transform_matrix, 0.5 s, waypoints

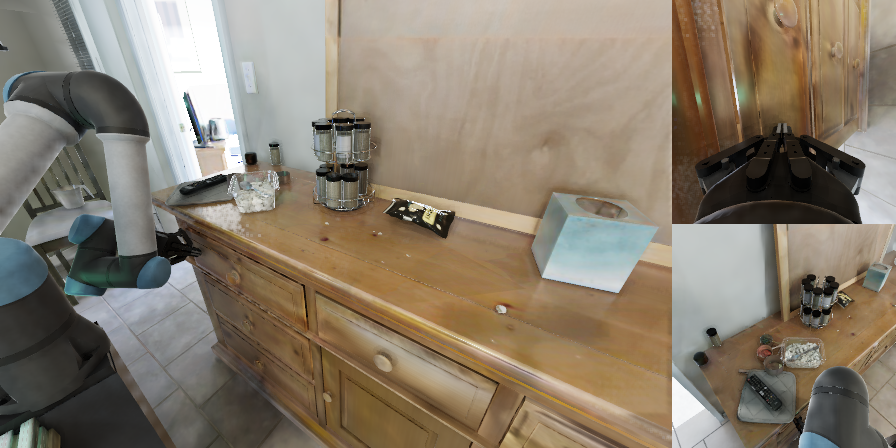R 330 306 -159, 77 1 -64, -64 -2 -77, 1. Camera 132 -546 337, 62 62 -48, 70 -72 -2
matrix: 0.022 -0.637 0.770 0.330 -1.000 -0.017 0.014 0.306 0.004 -0.770 -0.638 -0.159; gripper: 0.001

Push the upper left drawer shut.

matrix: 0.022 -0.695 0.719 0.305 -1.000 -0.017 0.014 0.301 0.002 -0.719 -0.695 -0.145; gripper: 0.000
